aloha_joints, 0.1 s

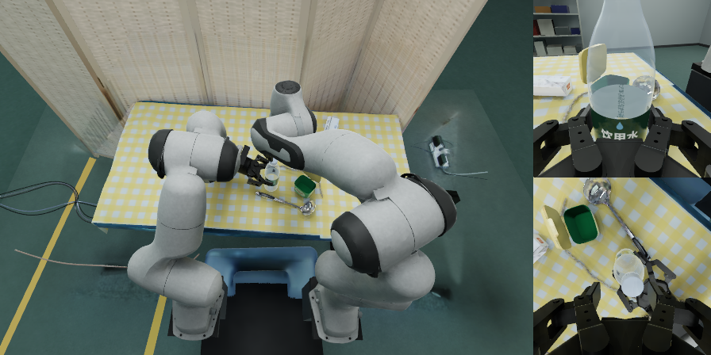R joints -17 -7 42 -130 7 125 122, 454 -29 263, 0 2 -100, -55 83 2, 55. L joints -18 37 14 -120 -80 93 113, 455 -13 94, -25 -93 -27, -97 26 0, 57. Camera -139 26 1145, 49 -1 -87, 1 -100 3
[-0.306, 0.644, 0.245, -2.101, -1.388, 1.627, 1.965, 0.67, -0.294, -0.120, 0.730, -2.274, 0.124, 2.188, 2.126, 0.65]

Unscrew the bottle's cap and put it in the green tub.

[-0.298, 0.665, 0.242, -2.081, -1.385, 1.614, 1.971, 0.20, -0.293, -0.071, 0.755, -2.234, 0.060, 2.177, 2.209, 0.65]
